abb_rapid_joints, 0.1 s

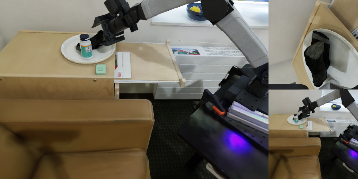R joints 23 147 117 -9 18 104, 633 258 219, 80 0 -60, -60 0 -80, 74. Camera 18 627 598, 48 -51 -72, -68 -73 7
MoveAbsJ [23.3,147.2,116.8,-9.0,18.5,104.4], vmax, fine, tool0;
g_MoveTo 74.0;

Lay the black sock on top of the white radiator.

MoveAbsJ [23.2,147.6,116.8,-9.8,18.3,104.3], vmax, fine, tool0;
